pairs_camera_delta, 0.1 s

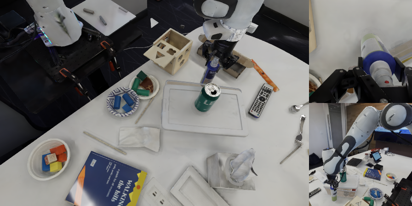R 243 -152 695, -1 45 89, 77 57 -28, 50. Camera 728, 1 -45 -89

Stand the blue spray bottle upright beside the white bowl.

position x=-3 y=-3 z=-5 rotation rx=+0.0 ry=-0.4 rz=+0.1 grip=-39
